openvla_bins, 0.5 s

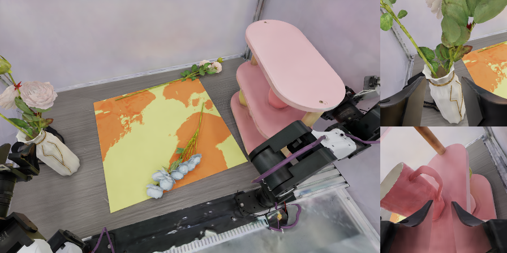R 382 -97 652, -30 -78 55, 75 16 64, 26. L -431 51 516, -14 -87 48, 97 -2 25, 49. Camera 736, 0 -57 -82

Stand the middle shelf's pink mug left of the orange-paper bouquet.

119 117 138 127 123 127 76 128 128 128 128 128 128 147
